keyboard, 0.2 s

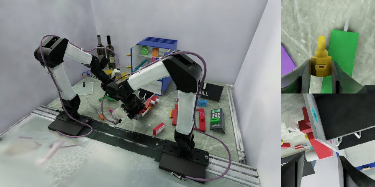R -9 533 640, 15 85 50, -68 -28 68, 36. L -194 573 835, 60 80 3, 15 -8 -99, 21. Camera 627, 0 58 82, 100 0 0

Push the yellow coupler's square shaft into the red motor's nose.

R> a6 f1 s2 k2 q3 l4 L> d22 f1 s8 e5 l1 x21
